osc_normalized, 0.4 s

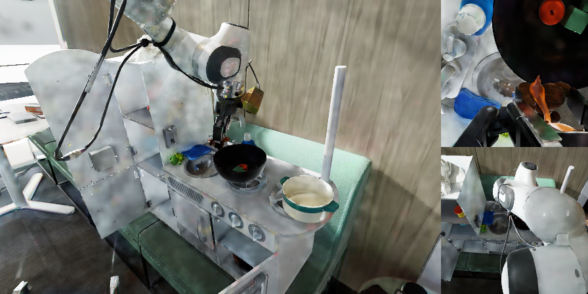R 562 -337 556, 16 12 -98, -95 29 -12, 56. Camera -162 -318 880, 90 -2 -43, -3 -100 0

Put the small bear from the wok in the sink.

[0.240, 0.207, -0.133, -0.163, 0.085, -0.218, 0.66]
